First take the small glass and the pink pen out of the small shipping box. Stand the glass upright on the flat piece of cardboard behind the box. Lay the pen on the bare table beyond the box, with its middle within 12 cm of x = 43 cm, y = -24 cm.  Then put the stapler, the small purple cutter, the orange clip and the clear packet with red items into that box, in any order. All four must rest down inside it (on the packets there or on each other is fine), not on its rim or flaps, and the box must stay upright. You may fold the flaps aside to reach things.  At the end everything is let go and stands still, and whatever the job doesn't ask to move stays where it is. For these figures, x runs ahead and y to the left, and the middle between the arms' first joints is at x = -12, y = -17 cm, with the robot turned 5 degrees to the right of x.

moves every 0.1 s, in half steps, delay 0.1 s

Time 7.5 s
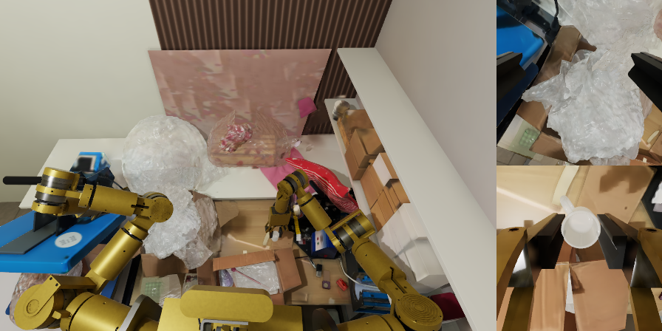C551 R533799382500600499600500507031e582727343 L377723382501584554583469547092e432676348

R524578506500502498500
R522564501e517544479
R520546501500500502500e517538481
R514534497500500504500
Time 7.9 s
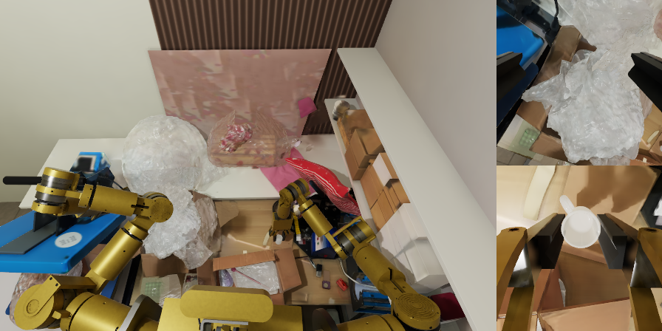C551 R538813383501600499600499506031e585733340 L377723382501584554583469547092e432676348

R510518499
R506506498
R500502500500500500528
R500500500500500500528
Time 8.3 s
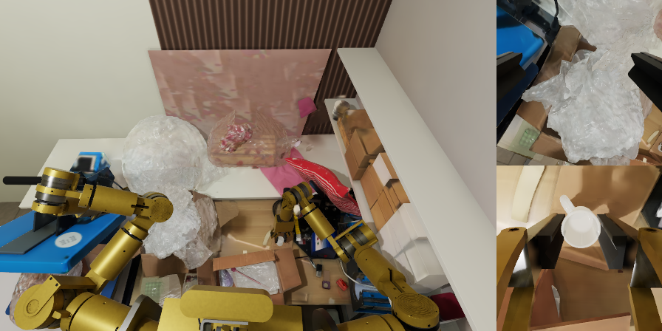C551 R539816383501600500600499506038e587736339 L377723382501584554583469547092e432676348

R500500500500500500520
hold
hold
hold
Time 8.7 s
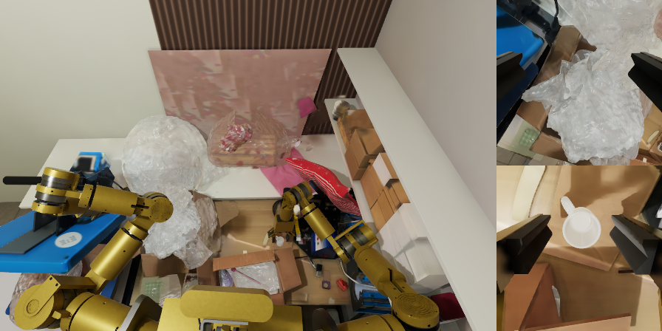C551 R539816383500600500600500506057e587735339 L377723382501584554583469547092e432676348

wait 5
R495470492500494500500
R491442485500490500500
R482414475504484500500
R474396464504478500500
R467398450504472502494
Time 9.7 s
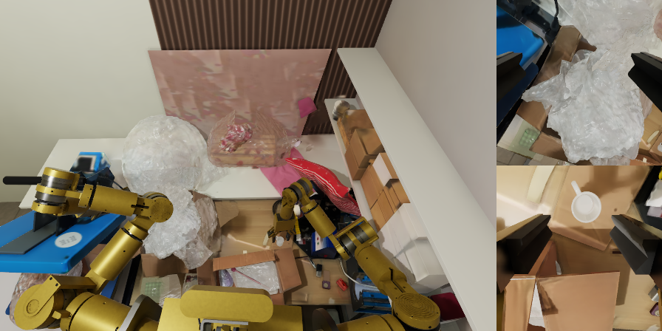C551 R536796375501600500598499520057e585732341 L377723382501584554583469547092e432676348

R460402436506468506494
R455422421510462507489e472500494
R450438411510458507489e465504488
R449462395510458507489
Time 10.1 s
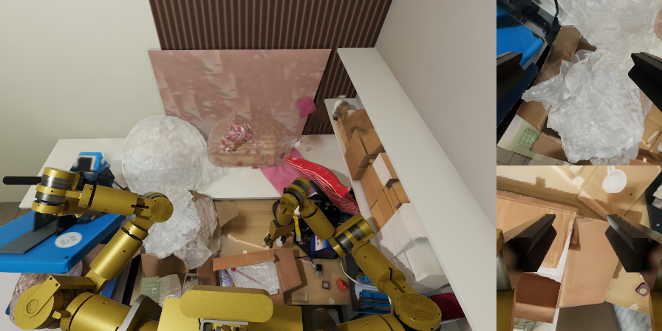C551 R527781360496600505590501544043e580730341 L377723382501584554583469547092e432676348

R453480389512458505489
R455504385508456503489
R457520385506458504489e474520474
R464540412504466504494e497516484
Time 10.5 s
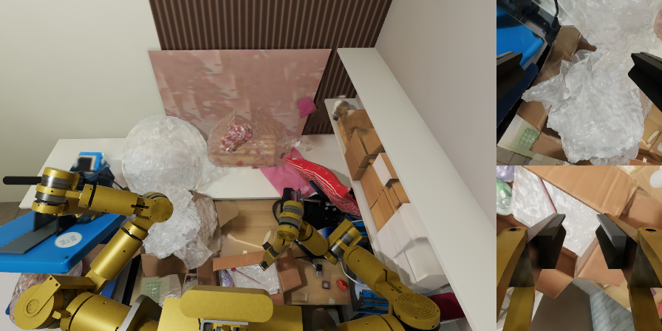C551 R518781335491599510572500569027e574734336 L377723382501584554583469547092e432676348

R472552446502470502500
R479580479502474498500
R482604501504476496500
R493600514504482496500
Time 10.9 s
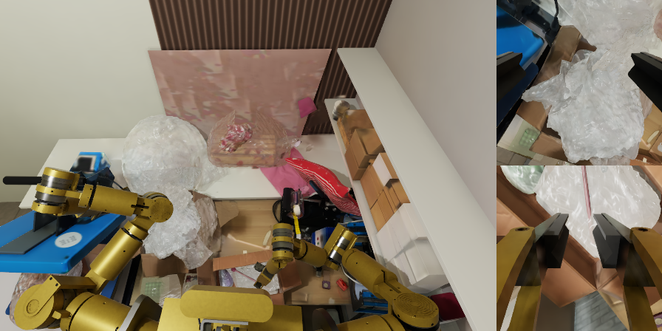C551 R510799330487599511554498584024e577740332 L377723382501584554583469547092e432676348

R497588518504486496500
R499572518504490496500
R499558514504492498500
R499542510504494498500
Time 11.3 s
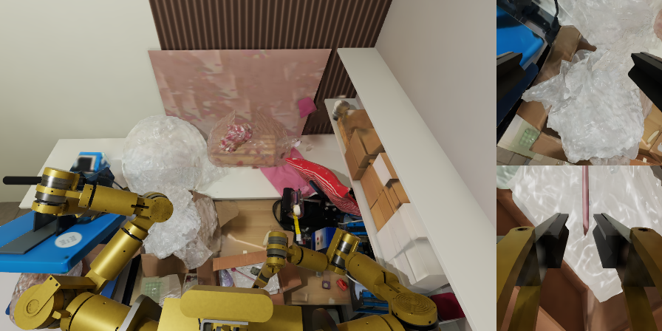C551 R509812334487598513547495588024e581744330 L377723382501584554583469547092e432676348

R501532508
R500518504
R502506500
hold
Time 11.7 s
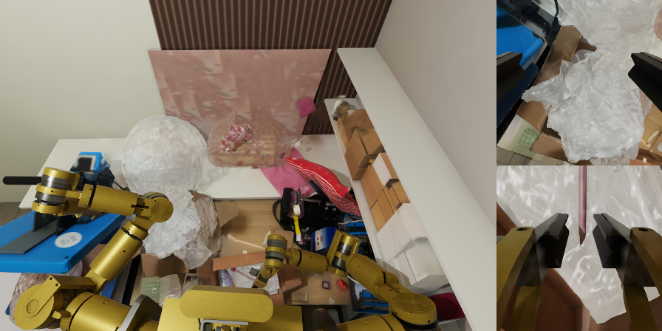C551 R509816335488598513546494588024e583746329 L377723382501584554583469547092e432676348

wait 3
R500502502500498500500
R502504502
R502504502500498500500
hold
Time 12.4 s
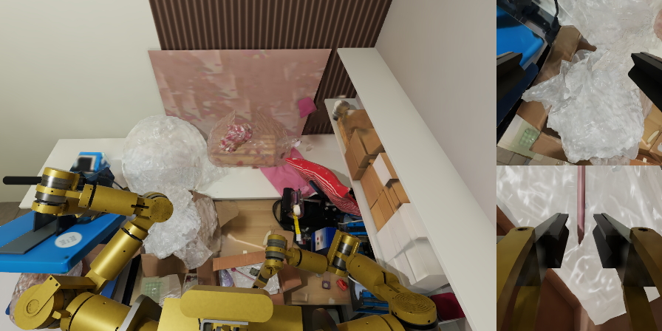C551 R509817335488598514545493589024e583746329 L377723382501584554583469547092e432676348

R500504502
R500504500
R500504500
hold
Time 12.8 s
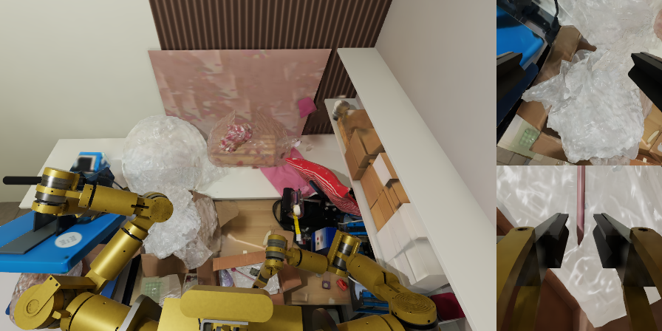C551 R509817335488598513545493589024e583746329 L377723382501584554583469547092e432676348

R500502500
R500504500
R500504500
R500504500
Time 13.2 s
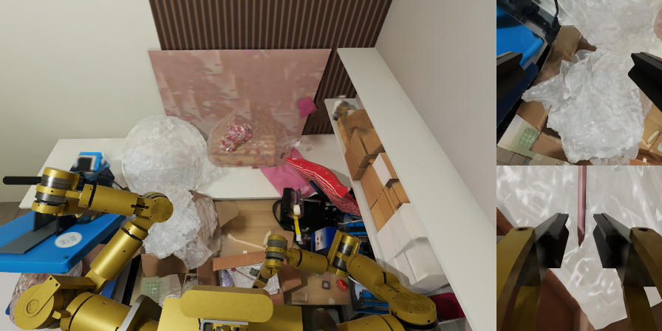C551 R509818335488598513545493589024e583746329 L377723382501584554583469547092e432676348

R500504500
R500504500
R500504500
R502504500
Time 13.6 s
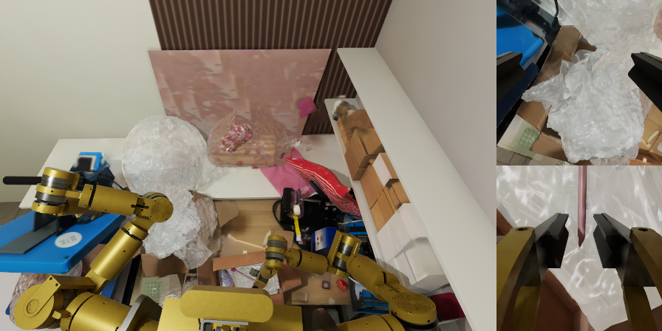C551 R509819335488598513545493589024e584746329 L377723382501584554583469547092e432676348

R502504500
R500500500
R500500500
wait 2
R500498500
hold
R500498500500500500476
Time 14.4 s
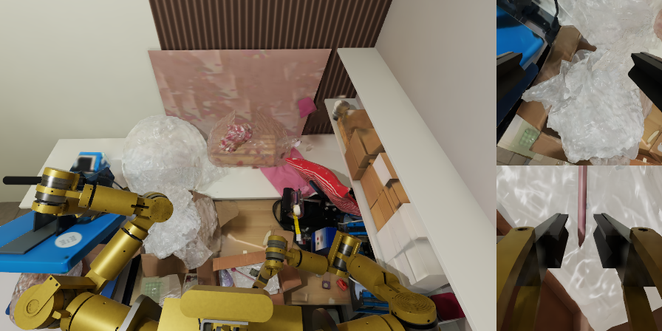C551 R509819335488598513545494589024e584746329 L377723382501584554583469547092e432676348

R500498500500500500476
R500498502500500500489
R502500500500500500494
R500500500500500500494
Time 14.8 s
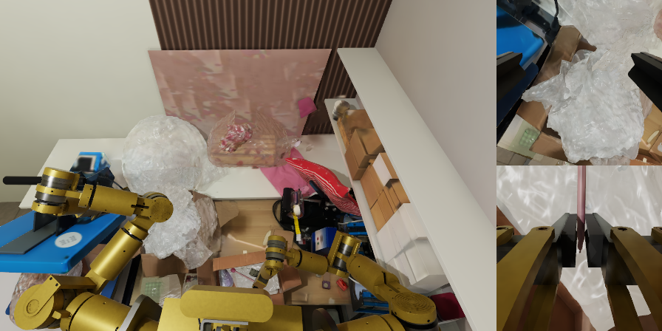C551 R509819335487598513544494589007e584746329 L377723382501584554583469547092e432676348

R500500500500500500494
R500480498500494502494
R500462496500486502494
R499446492502480504494
R501436484502476504494
